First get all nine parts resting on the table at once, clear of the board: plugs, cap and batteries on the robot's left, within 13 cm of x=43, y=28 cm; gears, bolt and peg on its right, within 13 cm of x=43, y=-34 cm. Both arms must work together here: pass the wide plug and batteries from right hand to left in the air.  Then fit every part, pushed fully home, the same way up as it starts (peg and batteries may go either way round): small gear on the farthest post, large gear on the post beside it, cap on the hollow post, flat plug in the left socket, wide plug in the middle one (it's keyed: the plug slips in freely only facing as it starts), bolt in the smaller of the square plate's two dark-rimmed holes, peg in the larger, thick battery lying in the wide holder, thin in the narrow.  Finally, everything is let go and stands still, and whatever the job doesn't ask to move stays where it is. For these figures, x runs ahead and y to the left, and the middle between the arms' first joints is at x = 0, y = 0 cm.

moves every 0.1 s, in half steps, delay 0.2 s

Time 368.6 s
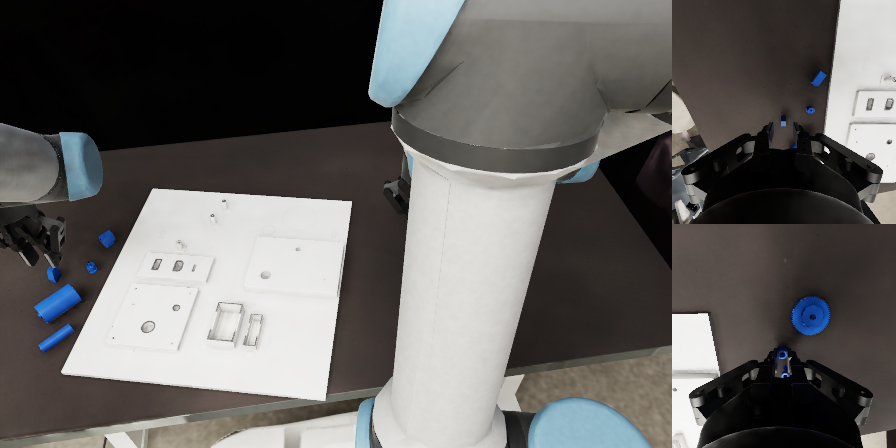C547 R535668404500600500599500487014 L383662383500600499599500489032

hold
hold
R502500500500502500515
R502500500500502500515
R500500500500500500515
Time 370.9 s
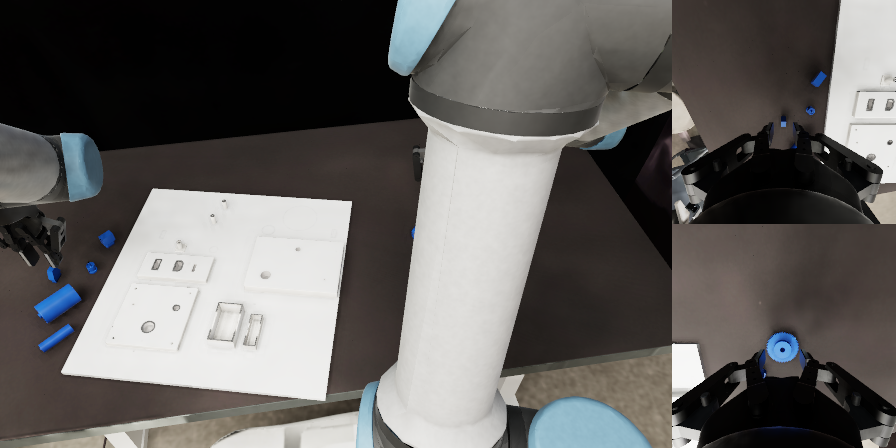C547 R549664418500600500599500488054 L383663383500600500599500489032

R500518498500500500494 L500526498500500500495
R500514498500500500494 L500520496498500500495
R500506498500500500490 L500512496498500500490
R500504498500500500495 L500510496500500500494
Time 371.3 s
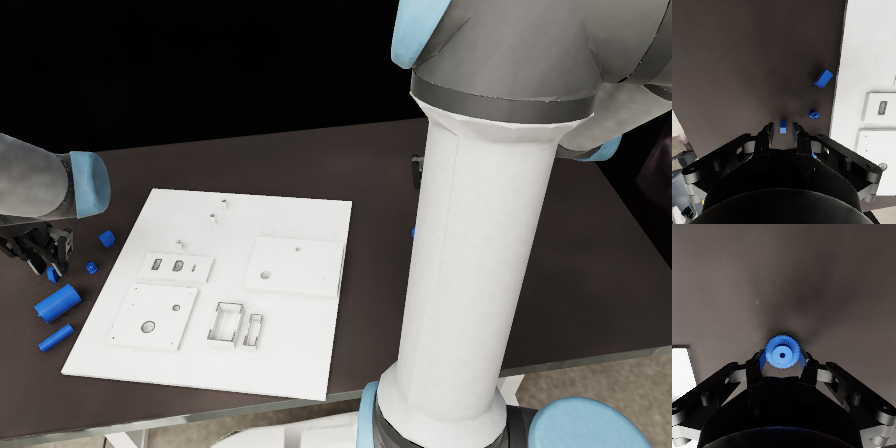C547 R549669418500600500599500488051 L383668383500600501599500489029

R500502498500500500491 L500506498500500500492
L500506496
R500498500500500500460 L500504496498500500480
R500498500500500500461 L500502496498500500482
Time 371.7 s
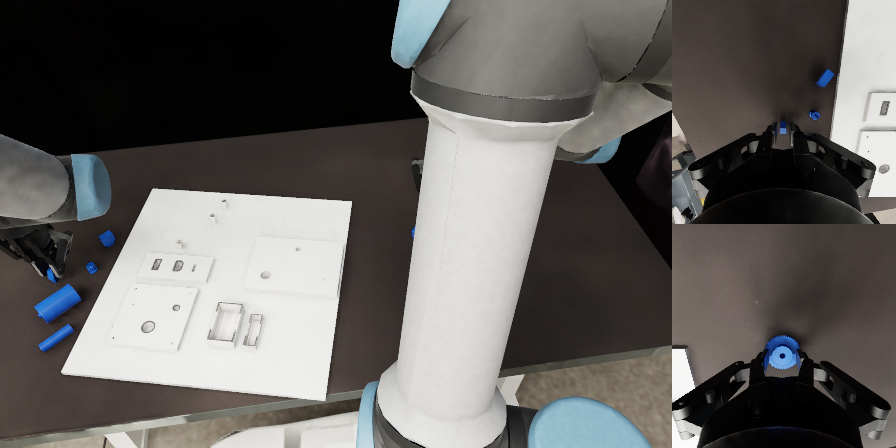C547 R549669418500600500599500488041 L383669383500600501599500489019

R500498500500500500463 L500502498498500500485
R500498500500500500469 L500500500500500500491
R500498500500500500469 L500500500500498500491
R500498500500500500469 L500500500500498500491
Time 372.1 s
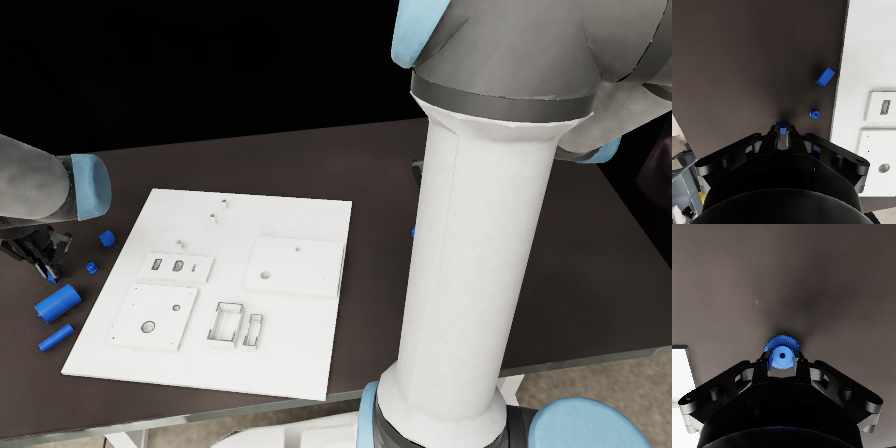C547 R549669418500600500599500488031 L383669383500600501599500489009

hold
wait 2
R500478500
R500458500
R470432499
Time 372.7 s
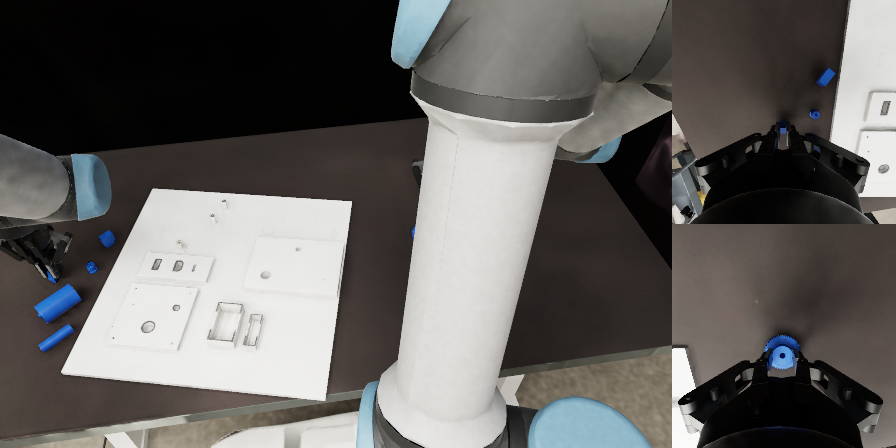C547 R549669418500600500599500488031 L383669383500600500599500490009

R439424498
R387440496
R359466494
R336488493
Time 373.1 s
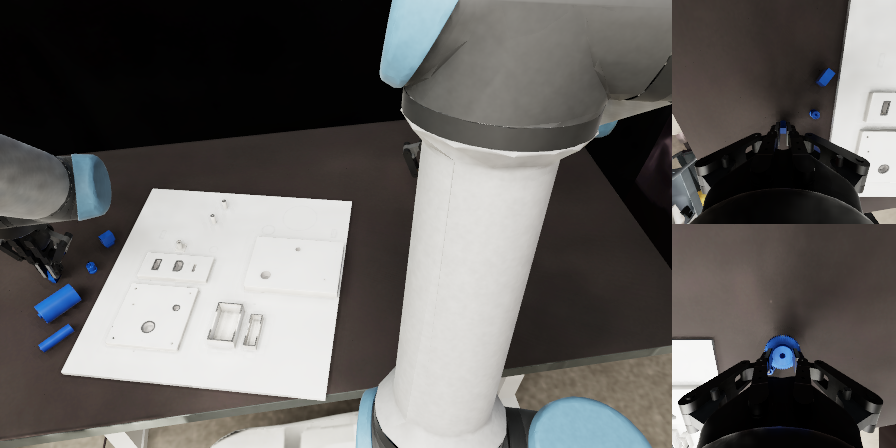C547 R542658417500600500599500488031 L383669383500600500599500490009

R336492493
R336496493
R334498491
R334502491
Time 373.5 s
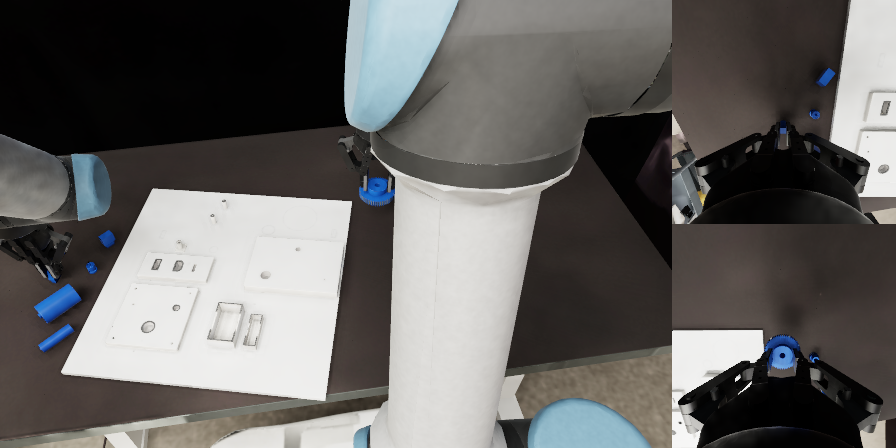C547 R514654416500600500599500488031 L383669383500600500599500490009

R334504491
R336508491
R336510491
R336512491
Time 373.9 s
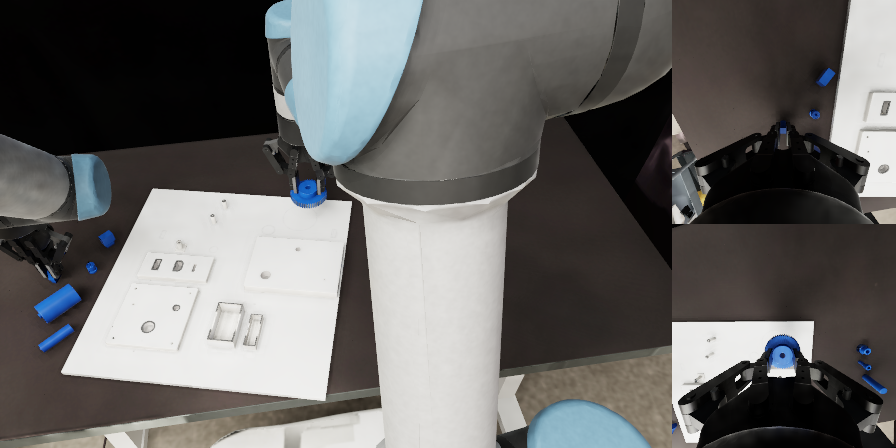C547 R484654414500600500599500488031 L383669383500600500599500490009

R336514491
R362520492
R389526493
R441532496
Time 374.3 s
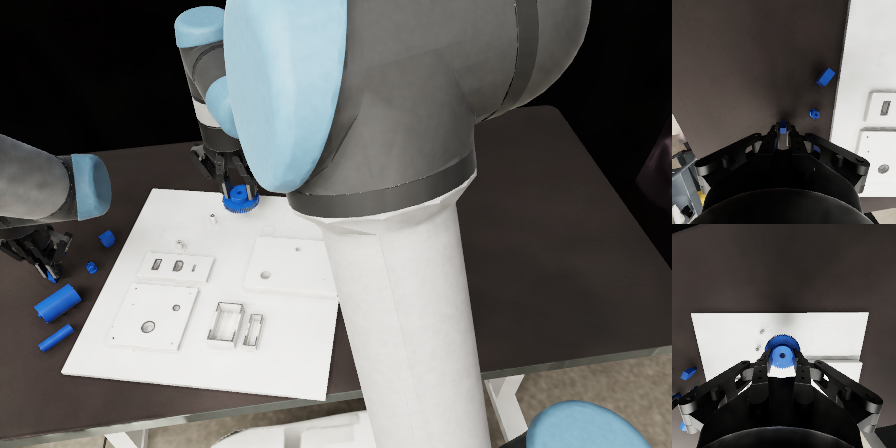C547 R455656413500600500599500488031 L383669383500600500599500490009

R474534497
R500524498
R500514500
R500506500
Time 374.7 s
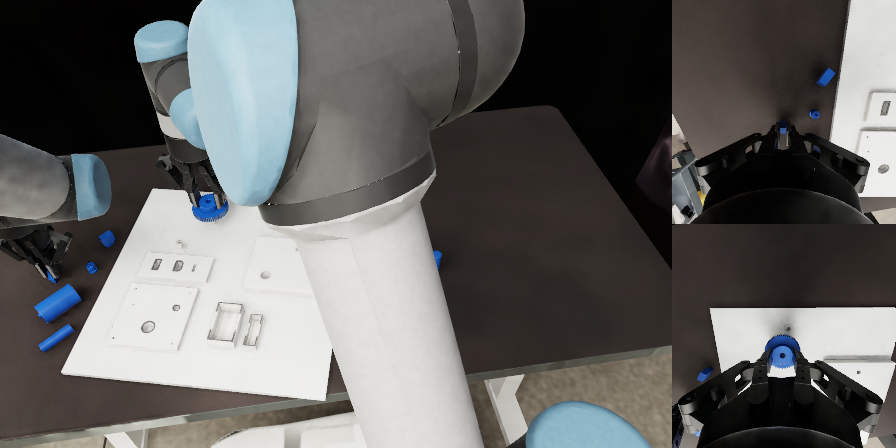C547 R445660412500600500599500488031 L383669383500600500599500490009

R500506500
R500506498
R500506498
hold
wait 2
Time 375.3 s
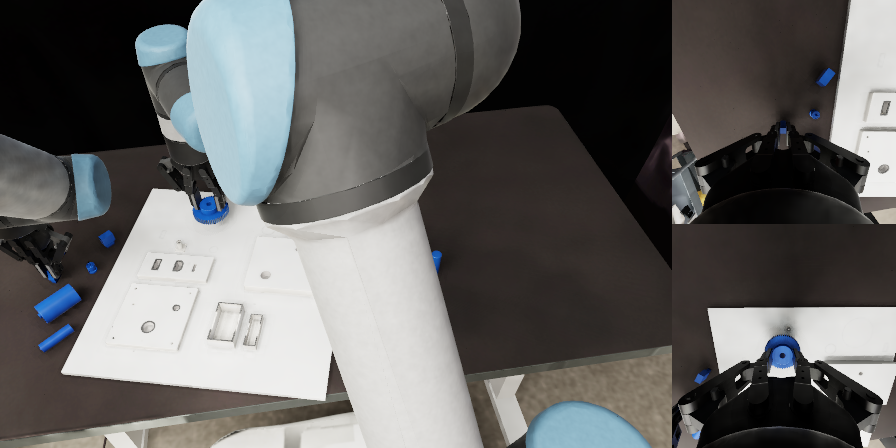C547 R445661412500600500599500488031 L383669383500600500599500490009

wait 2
R500502500
R500506500
R500508500
R500510500
R500510498
R502510498
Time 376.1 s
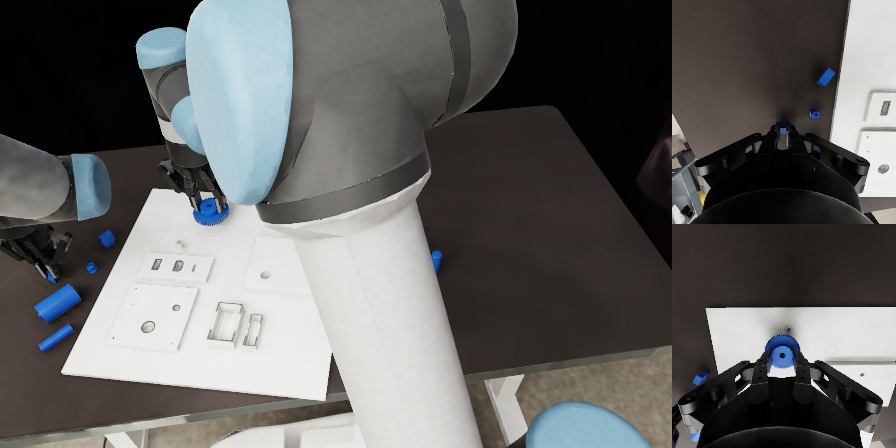C547 R445662412500600500599500488031 L383669383500600500599500490009

R502510498
R500508500
R500508500
R500508500
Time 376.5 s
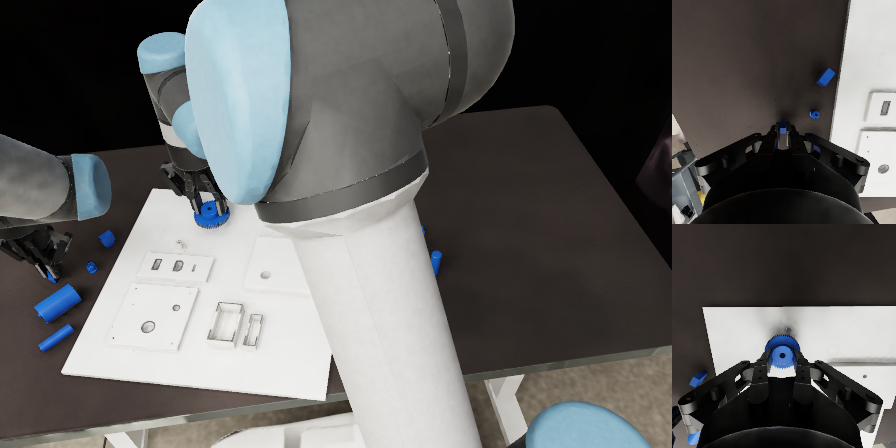C547 R445664412500600500599500488031 L383669383500600500599500490009

R500504500
R500504500
R502504500
R500506500
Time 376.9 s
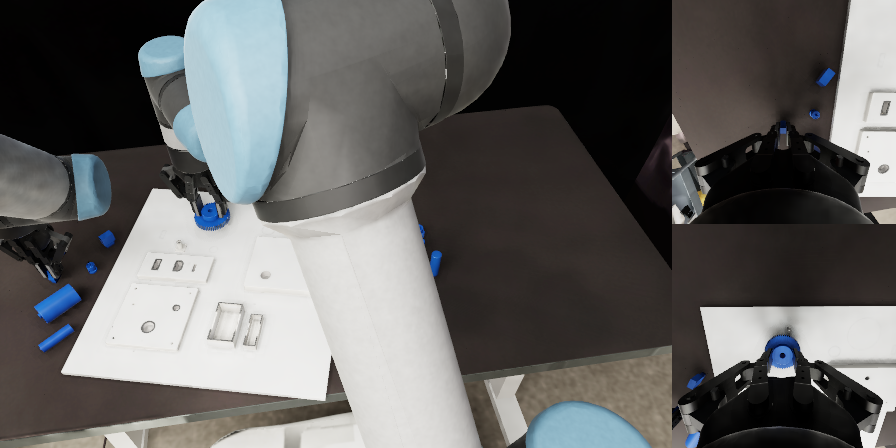C547 R445665412500600500599500488031 L383669383500600500599500490009

R500506500
R500506500
R502506502
R502506500
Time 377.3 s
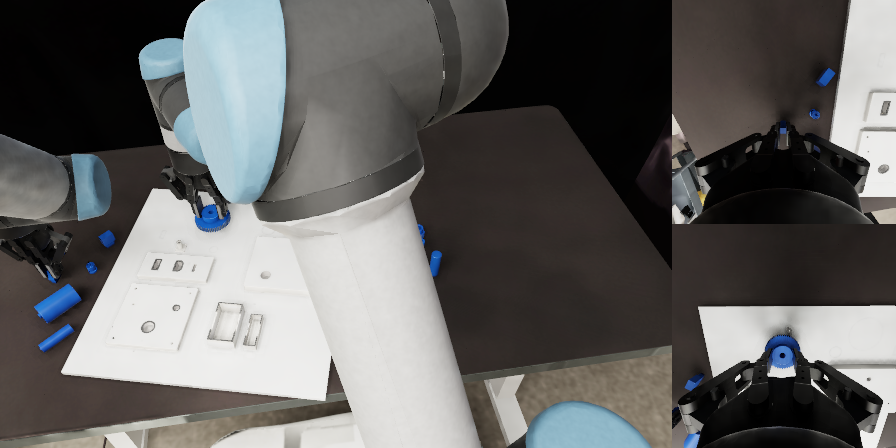C547 R445666412500600500599500488031 L383669383500600500599500490009

R502506500
R500506500
R500506500
R500504500
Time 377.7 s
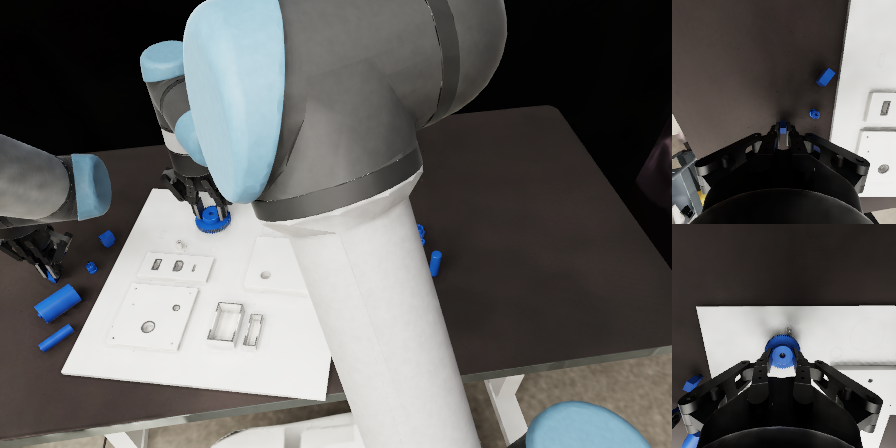C547 R445667412500600500599500488031 L383669383500600500599500490009

hold
hold
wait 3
R500500500500500500515
R500500500500500500515
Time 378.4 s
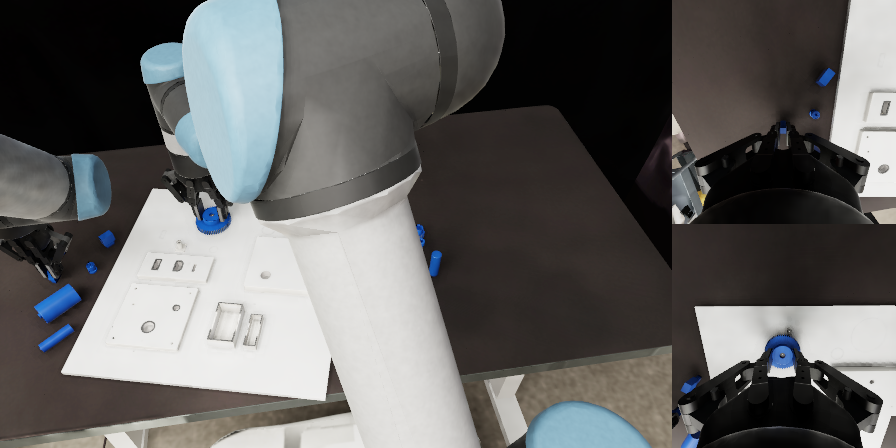C547 R445667412500600500599500488031 L383669383500600500599500490009

R500500500500500500515
R500500500500500500509
R504480500 L500478500
R508458501 L500456500
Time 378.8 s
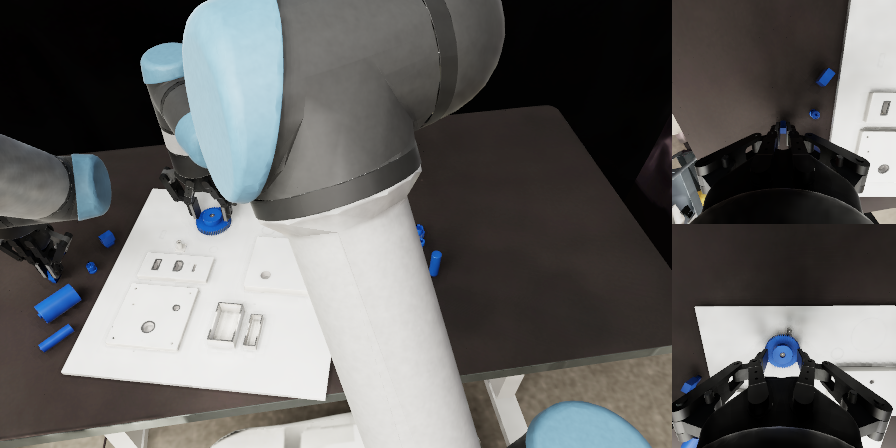C547 R445667412500600500599500488046 L383669383500600500599500490009

R562456496500498500492 L526424503
R614468492500498500492 L553408507
R660480488500500500492 L608426511
R662480491 L640454514502502500491
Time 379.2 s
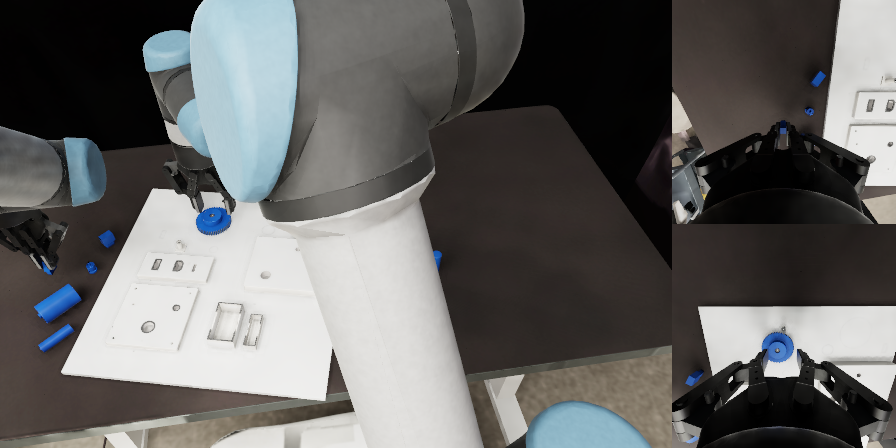C547 R451663411501600499599499489042 L385661383500600500599500490009

R664484489 L666494515
R666488489 L664506515
R666494487 L626540511
R666496489 L589560507
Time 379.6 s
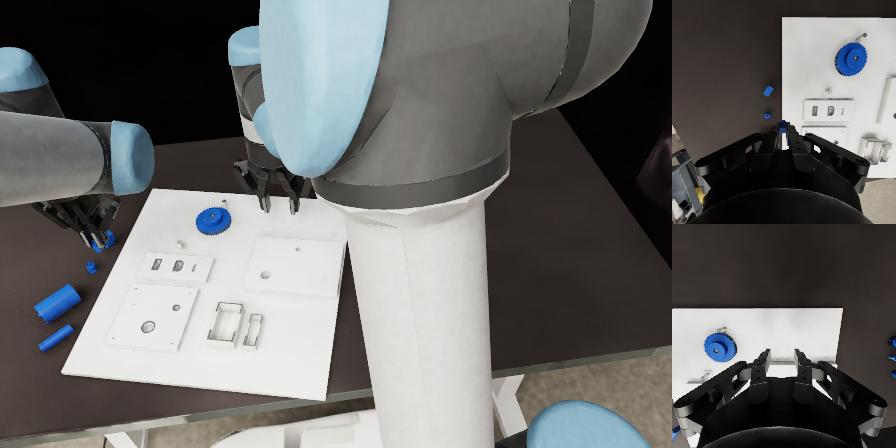C547 R480661409501600499599499488038 L410653386500600501599500489009

R664502487502498502500 L536562500
R666506489 L516546498
R654508488 L498522496
R644508489 L500512496
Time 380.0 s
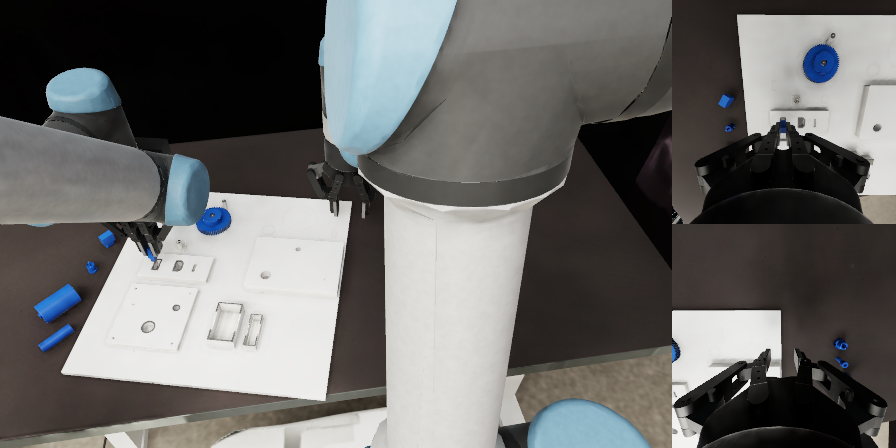C547 R509661406500600499599500489038 L425662388500600501599500489009

R604504491 L498504496
R572502495 L498504496
R530498499 L498502496
R514498499 L500502496
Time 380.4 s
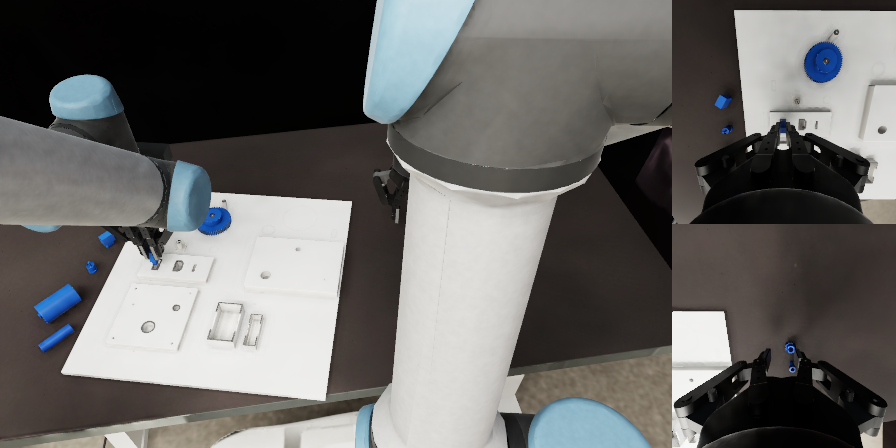C547 R533663404500600500599500489038 L425664388500600501599500489009

L500502496
hold
R500496502
R500496502
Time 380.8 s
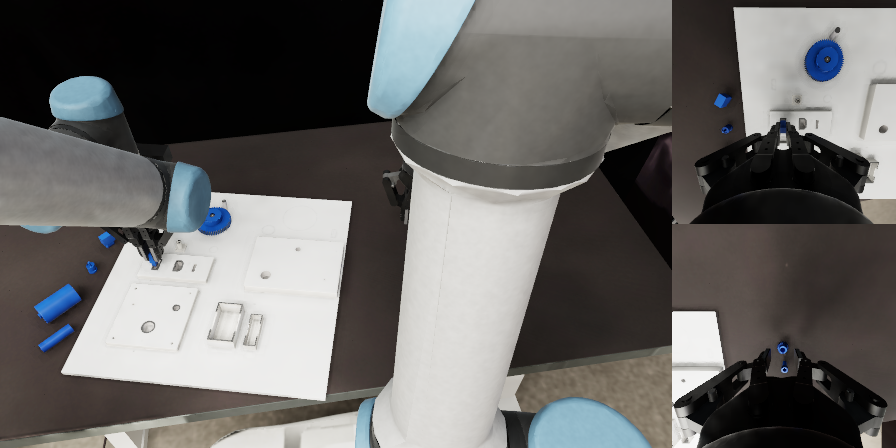C547 R535663404500600500599500489038 L425664387500600501599500489009

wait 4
L500502500
L500504498
L500506498
L500508498
L500508500
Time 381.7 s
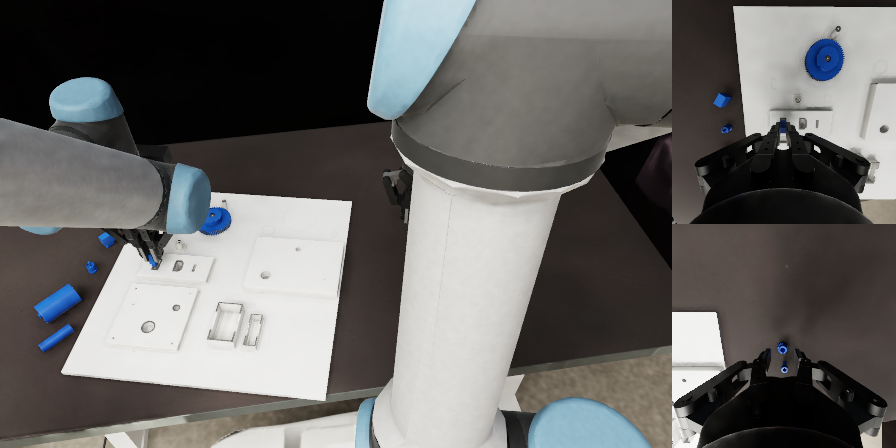C547 R535663404500600500599500489038 L425664387500600501599500489009

L500508500
L500508500
L500508500
L500506498
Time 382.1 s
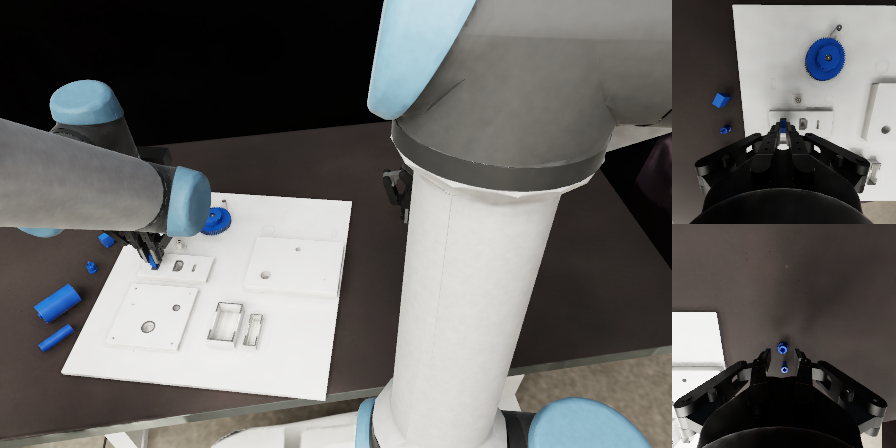C547 R535663404500600500599500489038 L425665387500600501599500489009

L500504498
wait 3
L500504500
L500504500
L500508500
L500508500
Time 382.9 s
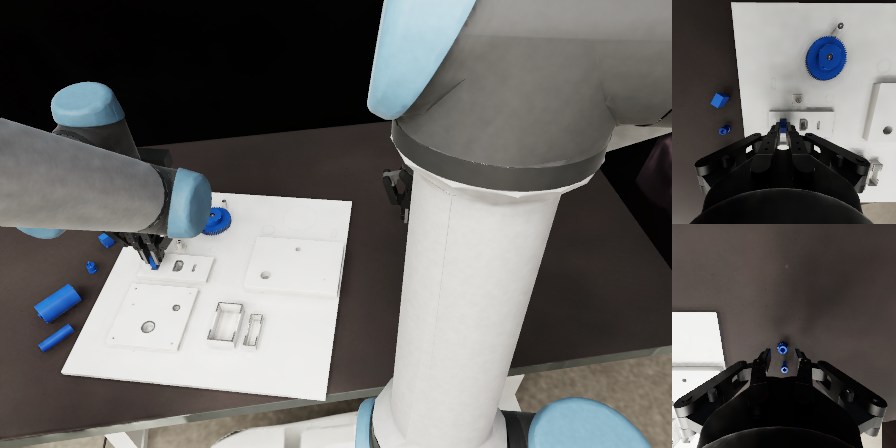C547 R535663404500600500599500489038 L425666387500600501599500489009

L500508500
L500506500
L500506500
L500506500
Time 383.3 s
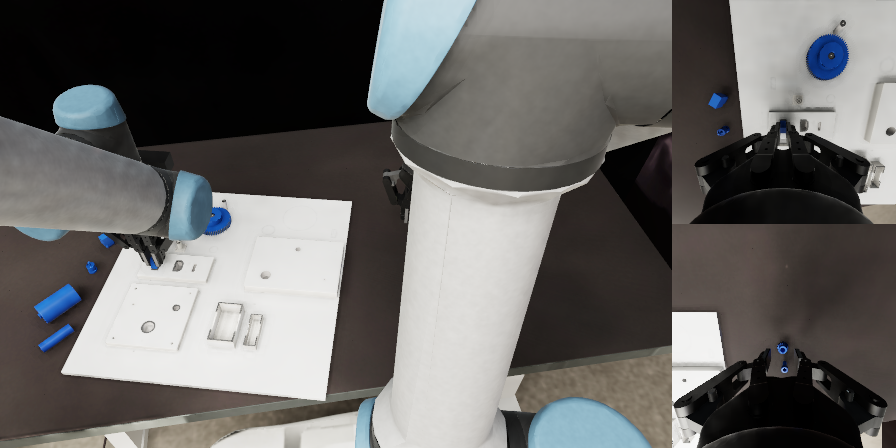C547 R535663404500600500599500489038 L425667387500600501599500489009

hold
hold
hold
hold
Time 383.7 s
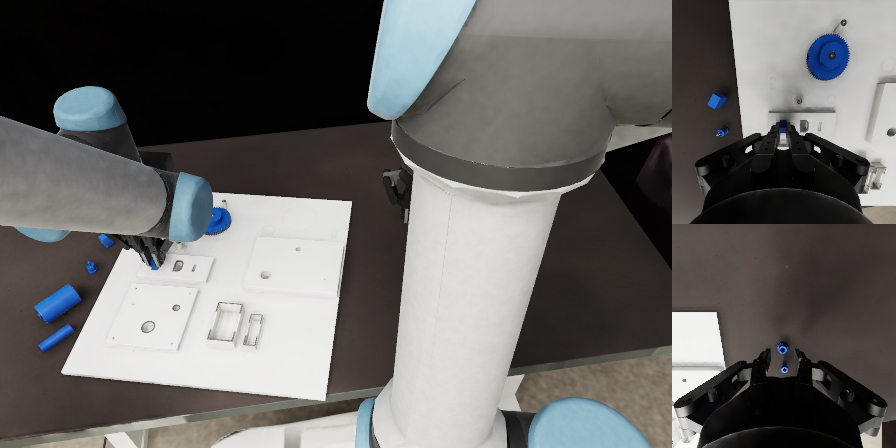C547 R535663404500600500599500489038 L425667387500600501599500489009

R500512498 L500502500500500500515
R500526498 L500502500500500500515
R500532498 L500502500500500500515
R500532498 L500502500500500500505
R500522496500500498494 L500480500
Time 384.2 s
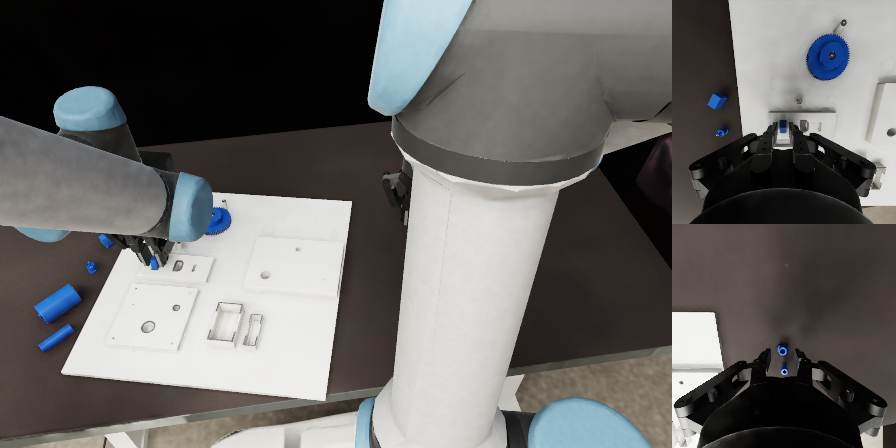C547 R535665404500600500599500489038 L425667387500600501599500489022

R500518496500500498494 L500458500
R500510496498500498490 L457454527500532500510
R500510496498500500495 L413466553500562500510
R497506494498500500492 L381486573500584500509
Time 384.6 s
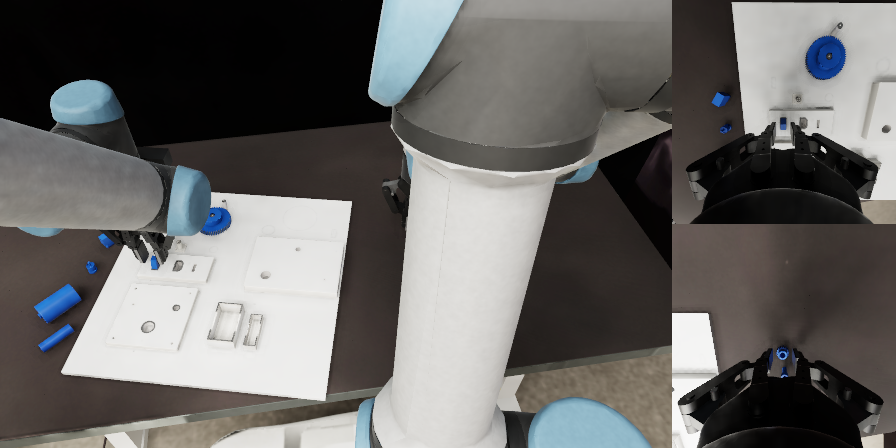C547 R535668405501600501599499489032 L424664387500600501599500487025

R498506496 L384494568500582500500
R500504496498500500474 L413500551500562500500
R500502496500500500477 L439500536500542500500
R500500498500500500479 L476498517500516500500
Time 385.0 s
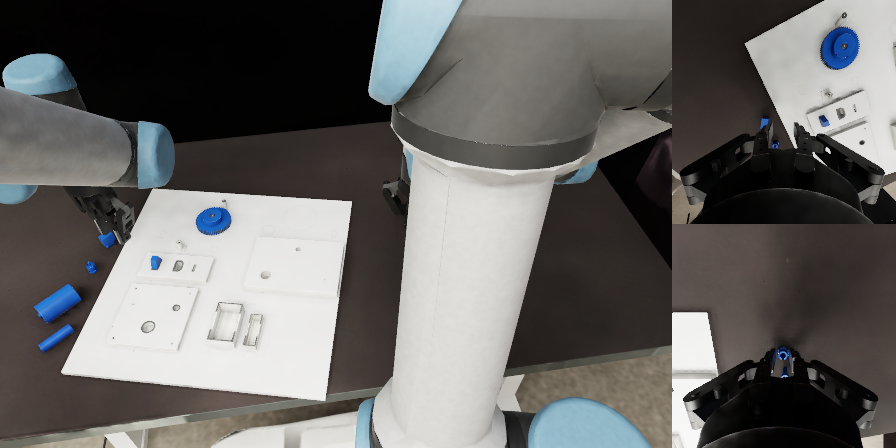C547 R535668404501600500599499489022 L406662398500600500583500444034

R500500498500500500486 L489498509500508500500
R500500498500500500486
R500500498500500500486 L498496502
L500496502
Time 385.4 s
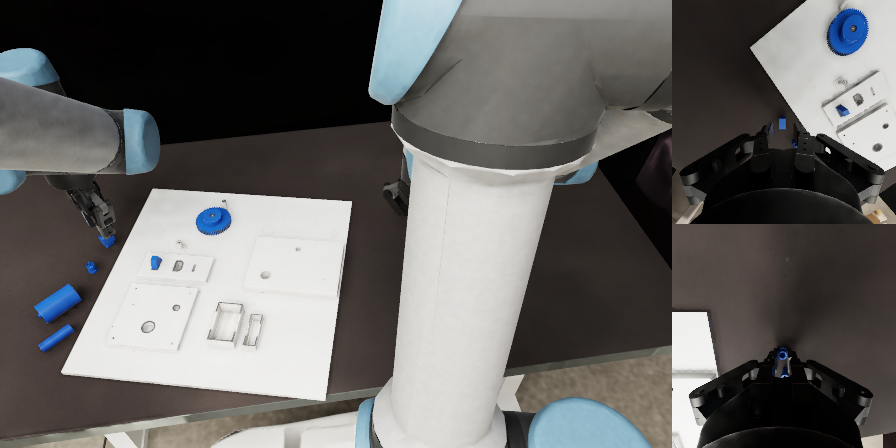C547 R535668404501600500599500489014 L400662401500600500575500434034

L500496502
L500496502
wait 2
L498514502
L498532502
L498542500
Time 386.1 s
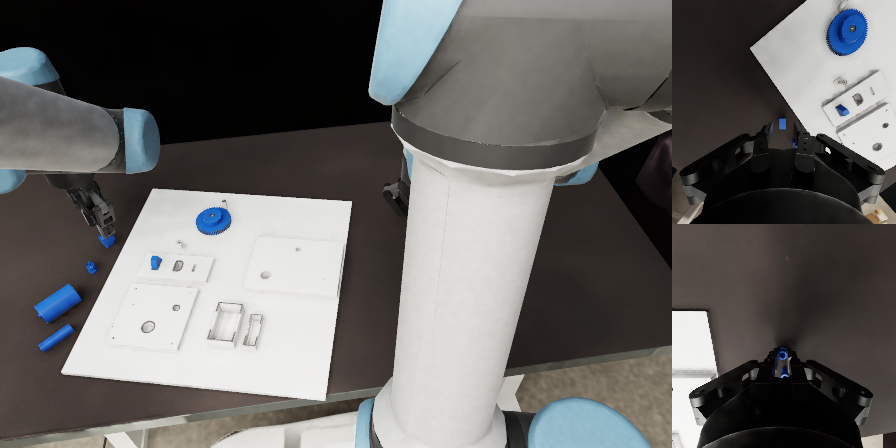C547 R535669404501600500599500489014 L400662401500600500575500434034

L500540498
L500528498500502498494
L500520496500502498494
L500510496498502500490
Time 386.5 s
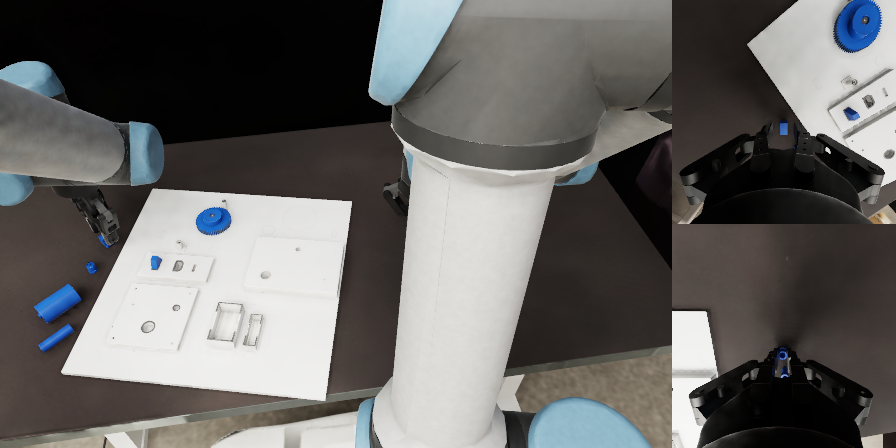C547 R535668404501600500599500489014 L400667402500600501575500434034

L500508496498500500495
L500506496498500500492
L500506498
L502504498500500500478
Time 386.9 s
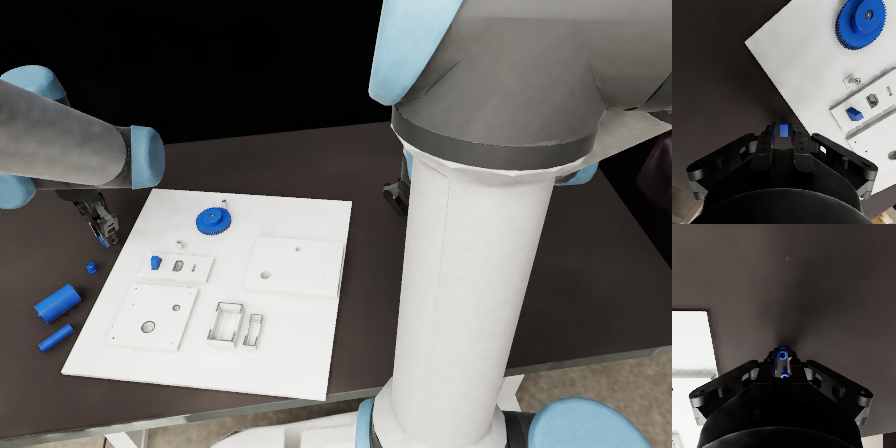C547 R535668404501600500599500489014 L400669402500600500574500433023

L500502498500500500481
L500500498500500500483
L500500498500500500488
L500500500500500500488
